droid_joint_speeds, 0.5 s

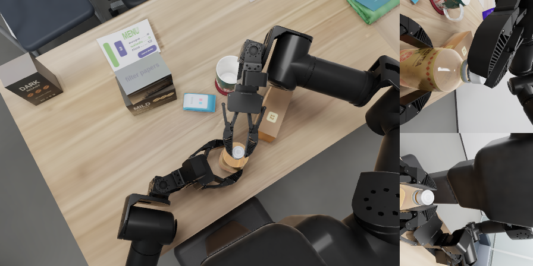R joints -45 -58 50 -108 -46 -2 103, 252 -136 196, -74 57 -34, 61 79 0, 30. L joints -8 22 -41 -128 1 37 -58, 252 -144 80, -13 -93 -35, -99 14 0, 78. Camera 210 1 874, 19 -12 -97, -53 -85 0

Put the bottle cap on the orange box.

[-0.25, -0.09, 0.17, -0.06, -0.16, 0.04, -0.04, 1.00, 0.00, 0.00, 0.00, 0.00, 0.00, 0.00, 0.00, 0.61]
